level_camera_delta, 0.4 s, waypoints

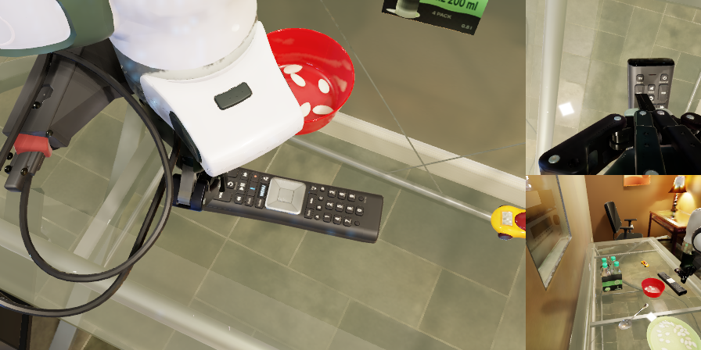R -46 484 243, 0 100 0, 22 0 97, 0. Camera 553, 0 89 45, 100 0 0

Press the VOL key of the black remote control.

R503521502500500500500
